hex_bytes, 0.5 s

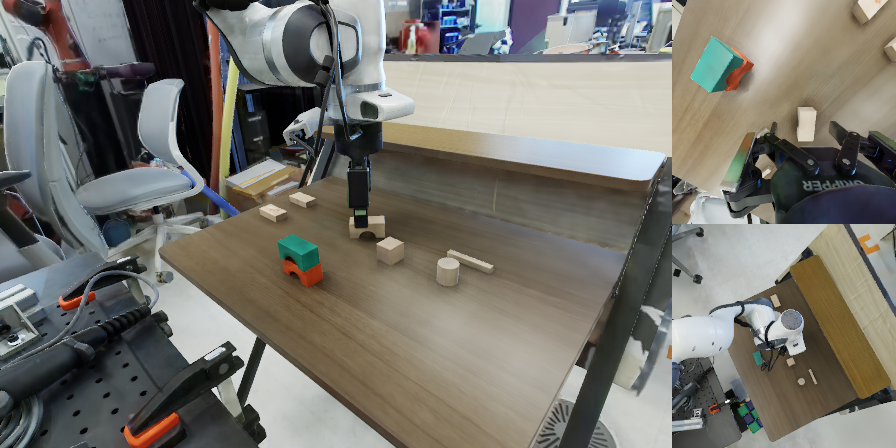R 21 281 577, -2 100 -2, 8 2 100, 89. Camera 323, -4 45 89, 100 8 0

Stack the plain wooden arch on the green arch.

8018078307FB805813743
